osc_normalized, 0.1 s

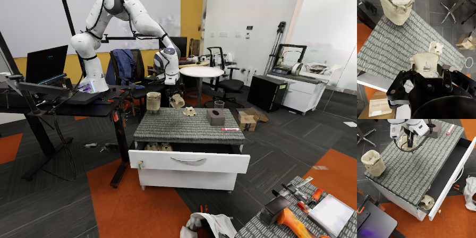R 618 -13 198, 4 33 -94, 76 60 25, 72. Camera 817 -1062 598, -15 87 -47, 99 17 0

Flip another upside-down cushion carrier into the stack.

[0.001, -0.002, 0.000, 0.000, 0.000, 0.000, -0.61]
